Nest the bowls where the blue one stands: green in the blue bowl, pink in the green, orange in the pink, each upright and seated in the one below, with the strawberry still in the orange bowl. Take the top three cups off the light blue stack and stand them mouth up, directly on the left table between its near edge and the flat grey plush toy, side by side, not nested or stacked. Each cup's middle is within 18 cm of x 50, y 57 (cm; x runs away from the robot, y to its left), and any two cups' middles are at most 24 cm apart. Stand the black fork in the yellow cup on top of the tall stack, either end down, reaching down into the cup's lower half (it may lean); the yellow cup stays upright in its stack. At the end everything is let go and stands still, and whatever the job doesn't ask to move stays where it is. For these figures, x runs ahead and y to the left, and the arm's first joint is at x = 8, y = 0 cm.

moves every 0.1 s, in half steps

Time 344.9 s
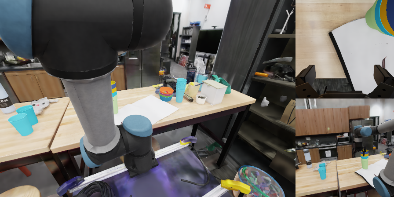C529 R425581407500600500594500534085

R724484564500508500500
R721484569500508500500
R722484573500506500500
R718482579500506500500
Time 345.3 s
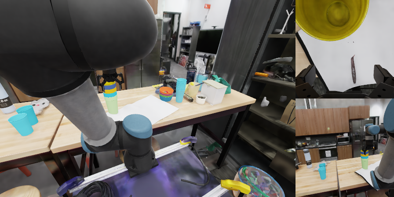C529 R452579416500600500595500531085

R719482583500506500500
R716482588500508500500
R715480594500508500500
R713480598500508500500
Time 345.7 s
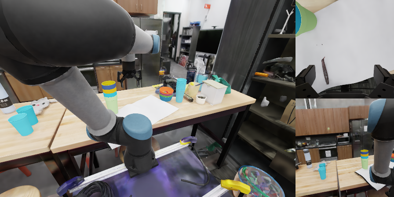C529 R477577427500600499596500528085

R712480603500508500500
R710480607500508500500
R710480610502506499500
R710480613502506499500
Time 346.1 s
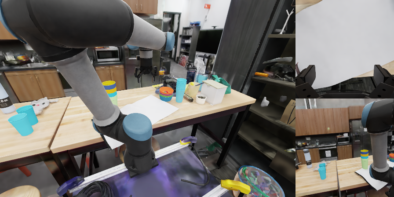C529 R502575440500600499597500526085

R711480615502506499500
R711482615502508499500
R708482614500508500500
R707486613500508500500
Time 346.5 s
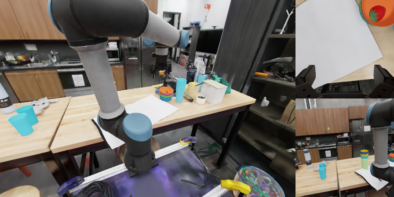C529 R526573454500600500597500523085

R704488612500508500500
R699498609500506500500
R691508605500506500500
R671518593
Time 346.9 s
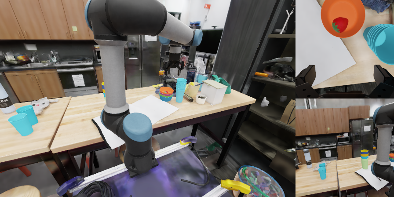C529 R550573467500600500598500520085

R649524581500506500500
R618526563
R592526550
R563520532
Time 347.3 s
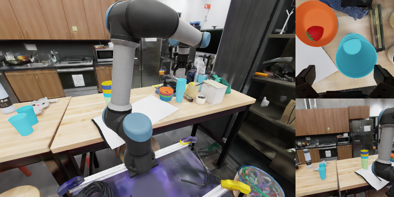C529 R564576475500600499598501519085

R540514519
R523508510
R514502505
R508500504
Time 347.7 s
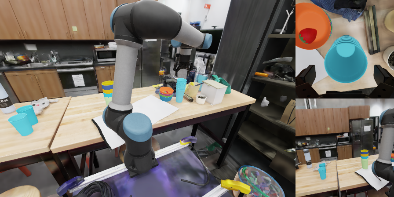C529 R568577477500600499598501518085

R506498501
hold
hold
hold
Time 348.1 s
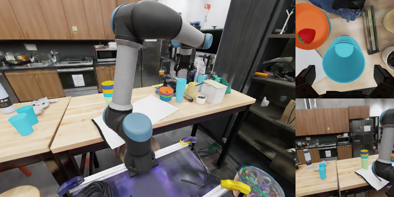C529 R569577477500600500598500518085

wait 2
R497508500
R497516500
R497528500
R496538498
R496546498
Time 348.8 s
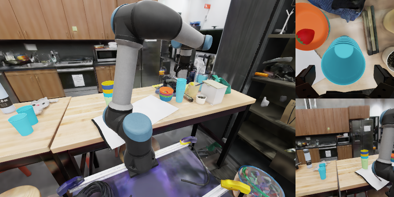C529 R569579477500600500598500518085

R496550498
R496544498
R496538498
R496528498
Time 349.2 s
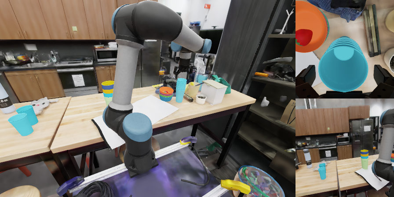C529 R569584477500600500598500518085

R496520498
R497514500500500500460
R497510500500500500460
R497506500500500500460
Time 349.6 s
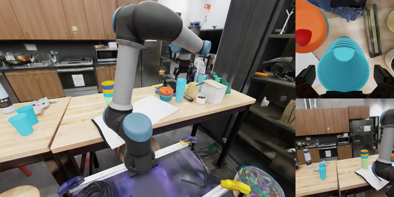C529 R569585477500600500598500518082

R497502500
R497500500500500500460
R497498500498500501460
R497490500498500501460
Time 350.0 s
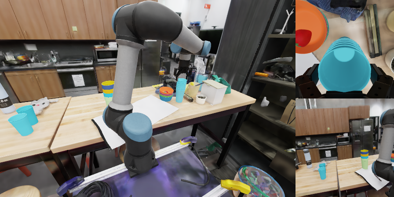C529 R568586477500600500598500518071

R497484500498500501460
R497460500
R500438500
R500400500
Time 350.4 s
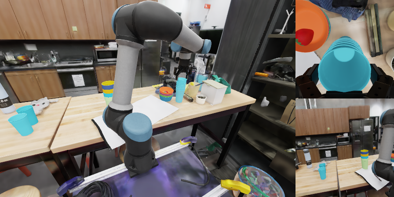C529 R568583477499600499598501518071

R501368502
R501352502
R501344502
R500360500
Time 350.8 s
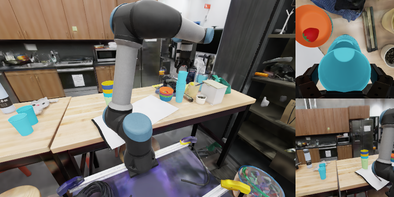C529 R568568477499600499598501518071

R500378500
R499410498
R499438498
R499460498
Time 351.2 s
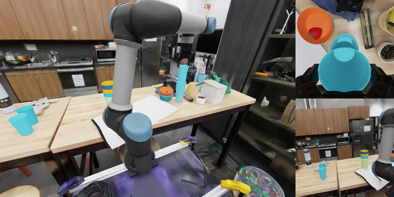C529 R568558477499600499598501518071

R499472498
R500480500
R500484500
R500488500
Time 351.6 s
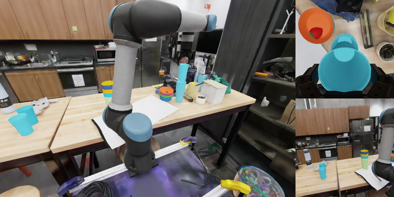C529 R568556477500600499598501518071

R500494500
hold
hold
R502504499
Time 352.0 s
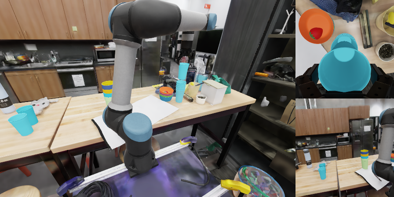C529 R568555477500600500598500518071

R502504499
R502504499
R500504500
R500504500
R500504500
R500504500
hold
R486502485
R472498474
R444492447500498500490
R421488425
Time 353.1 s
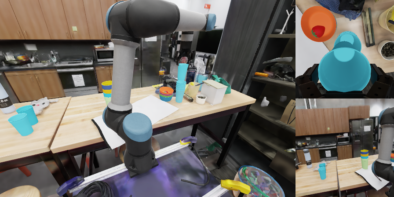C529 R565555474500600499598500518071

R389482396502496499490
R362478372502494499490
R343478356502492499490
R330478346500492500490
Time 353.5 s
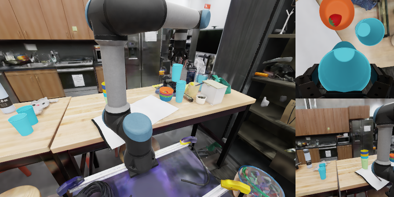C529 R550553460500600500598500520071

R320484346500492500490
R314488348500492500490
R304496356500494500490
R299504362500494500490
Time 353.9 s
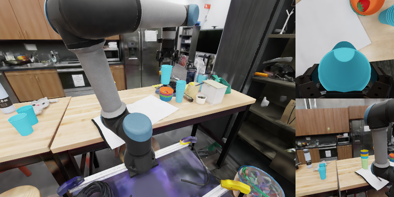C529 R528551442500600500597500523071

R294512372500494500490
R291520378500494500490
R288526387500492500490
R286530391500492500490
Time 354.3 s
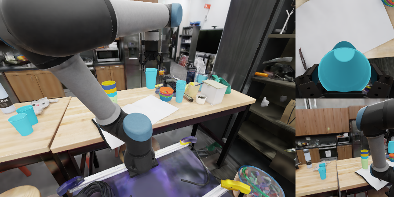C529 R503553428500600500597500526071

R282534396500492500490
R281536397500492500490
R280540400500494500490
R280542403500494500490
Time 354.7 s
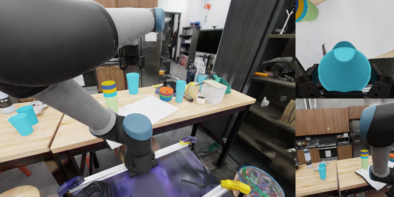C529 R477557416500600500596500529071

R279542405500494500490
R281544407500494500490
R279544408500494500490
R279546408500494500490
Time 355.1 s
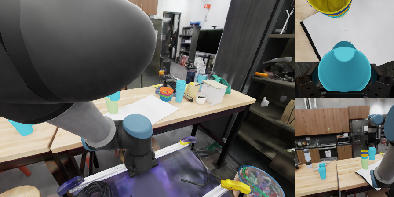C529 R450562406500600500595500531071

R278546410500492500490
R278548410500492500490
R275548409500492500490
R275548409500494500490
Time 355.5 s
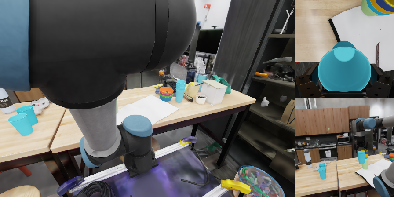C529 R424568396500600500594500534071

R273546410500494500490
R273546410500494500490
R274544412500494500490
R273546413500494500490
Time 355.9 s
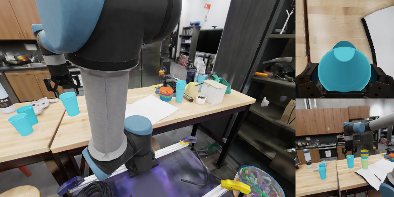C529 R397574385501600500593500537071

R276548414500492500490
R277550415501492502490
R284554417501494502490
R288556419501494502490
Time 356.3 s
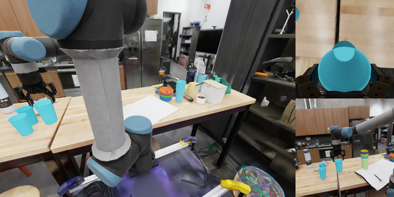C529 R371580376501600500592500539071

R299566424
R308572426500494500490
R330582435
R351588441
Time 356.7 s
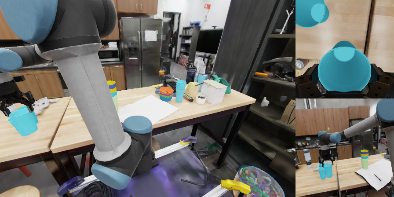C529 R348588367501600500591499541071

R382590455
R406590464500496500490
R436578476
R458566485
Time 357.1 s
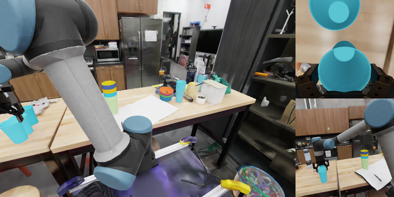C529 R337599363501600500590499543071

R475550491
R486534495
R492522496
R496514498
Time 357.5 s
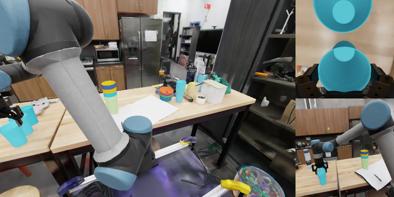C529 R334603362500600500590500543071

R498508497
R499506498
R499504498
hold
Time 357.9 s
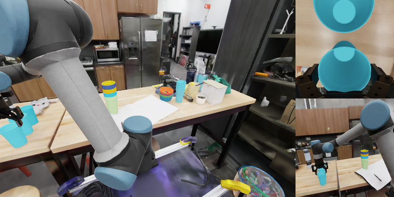C529 R334604362501600500590499543071

hold
hold
hold
hold
R500498500500500500514
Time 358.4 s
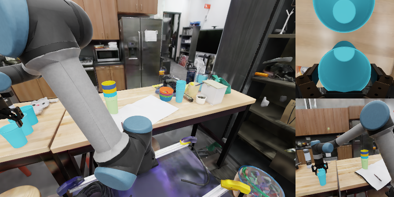C529 R334605362501600500590499543071

R500500500500500500513
R500500500500500500513
R500500500500500500513
R504484502500500500513
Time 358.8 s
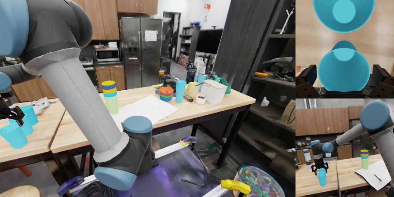C529 R334605362501600500590499543083

R510468503
R533454507
R555440513
R594436520
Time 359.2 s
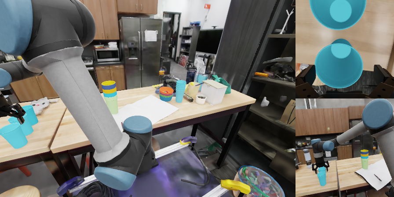C529 R337600362501600500590499543084

R626436526498498501500
R664458532497498500494
R691480537497498500494
R710502539497498500492
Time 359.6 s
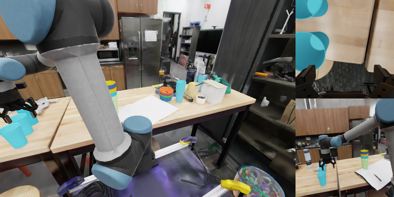C529 R355595366501600499590499544083

R719518540
R724528541497498500492
R726534540497496500495
R729536540497496500494
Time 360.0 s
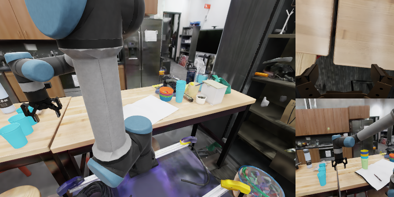C529 R382598371502600498589499545076

R729538540497496500495
R728538538497496500493
R728540538497496500495
R726540537497498500493
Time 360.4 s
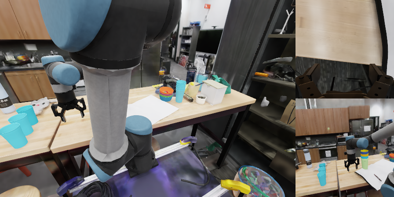C529 R409602377502600497589499546071

R725542538496498498494
R723544536496498498494
R719546535496498498495
R710556532497496500494
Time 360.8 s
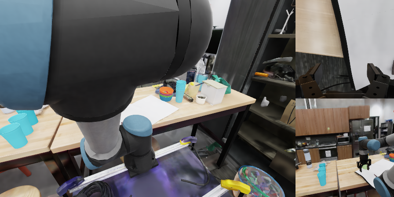C529 R436606382503600495588500547066

R701562531
R676566525497498500495
R656566521
R619560513
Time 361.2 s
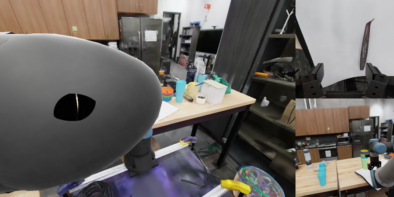C529 R458614386503600494588500548061

R593554509
R559538505
R537526502
R521514501
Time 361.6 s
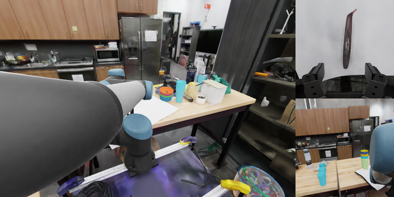C529 R466618387503600494588501548060

R510508500
R506504501
R503502500
hold
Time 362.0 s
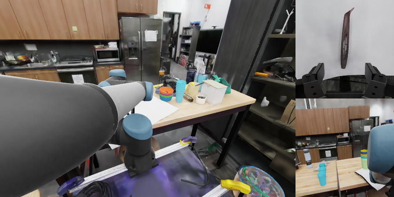C529 R467619387503600494588500548060

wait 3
R499510498
R499520498500504500500
R499534498500506500500
R496546498500508500500
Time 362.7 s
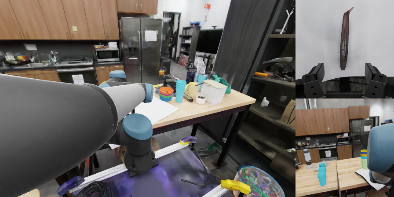C529 R467621387503600494588500547060

R496552498500510500500
R496556498500512500500
R498548497499508498500
R498538497497506500500
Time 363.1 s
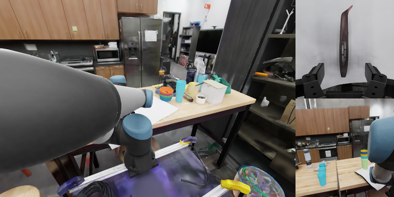C529 R467627387503600494590499543060

R498526497498504501460
R498516497498502501460
R499508498498502501460
R499504498
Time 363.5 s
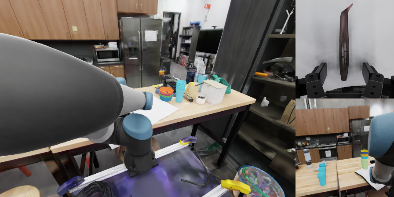C529 R467630386503600494591500542046

R499502498500500500460
R499502498500500500461
R499502498500500500475
R499502498500500500480
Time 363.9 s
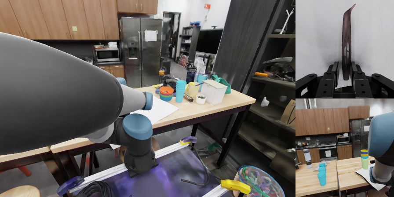C529 R467630386503600494591500542014

R499502498500500500482
R500500500500500500490
R500500500500500500490
R501500502500500500490
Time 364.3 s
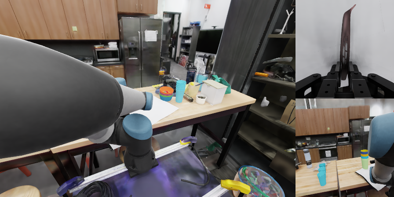C529 R467630386503600494591500542010

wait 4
R500484500
R500468500
R500452500
R501440502
R501432502
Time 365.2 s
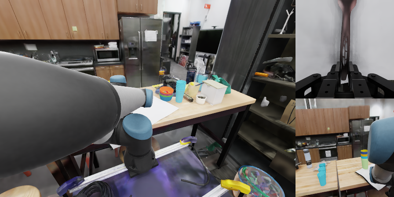C529 R467625386503600493591500542010

R502428503
R501444504
R501460504
R500474503
